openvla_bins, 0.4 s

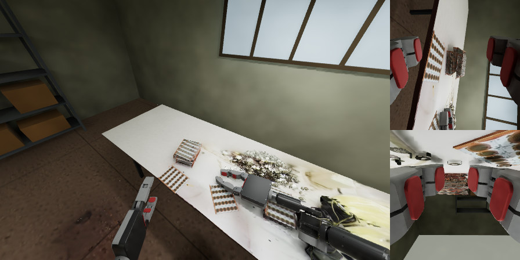R 144 271 785, -78 -13 61, -59 47 -66, 42. L -209 288 640, 3 -39 92, 3 -92 -39, 106. Base. Camera 713, 0 -79 -61

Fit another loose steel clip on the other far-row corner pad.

128 129 129 128 128 128 101 128 128 128 128 128 128 255 128 128 128
